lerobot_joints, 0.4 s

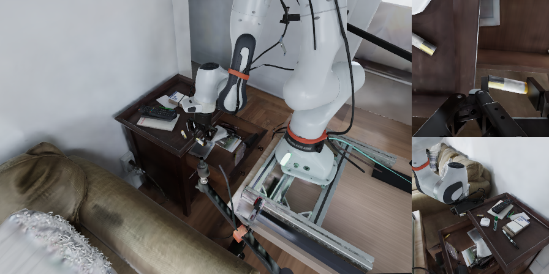R joints -29 26 30 -154 -37 177 -61, 370 116 305, 0 18 -98, -100 -7 -1, 49. Camera -69 681 1090, 40 -56 -73, -81 -59 0
{"j1.pos": -29.3, "j2.pos": 26.3, "j3.pos": 30.0, "j4.pos": -154.4, "j5.pos": -36.6, "j6.pos": 177.1, "j7.pos": -60.6, "grip.pos": 55}

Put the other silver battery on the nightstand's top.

{"j1.pos": -25.5, "j2.pos": 41.3, "j3.pos": 32.1, "j4.pos": -128.2, "j5.pos": -29.9, "j6.pos": 163.9, "j7.pos": -59.5, "grip.pos": 11}
